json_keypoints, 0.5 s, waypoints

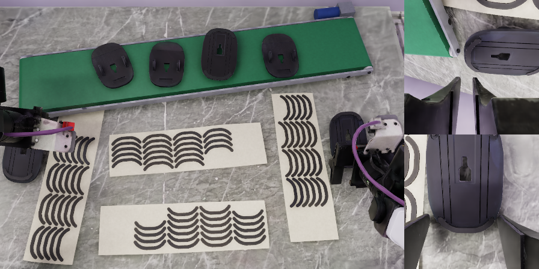R 313 -350 21, 80 9 -60, 11 -99 -1, 86. L 336 368 94, 37 -4 -93, -92 8 -37, 16. Camera 2 -5 863, 39 -1 -92, 3 -100 2
{"right": {"points": [217.4, -361.4, 93.2, 307.1, -297.8, 21.8, 318.7, -402.7, 21.0]}, "left": {"points": [291.3, 372.6, 205.3, 319.2, 369.3, 87.2, 352.2, 366.3, 100.5]}}

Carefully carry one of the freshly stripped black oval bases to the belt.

{"right": {"points": [222.2, -361.5, 93.3, 313.1, -301.0, 22.9, 324.4, -399.9, 22.9]}, "left": {"points": [222.5, 380.8, 178.1, 241.5, 377.7, 58.3, 275.2, 372.7, 69.1]}}
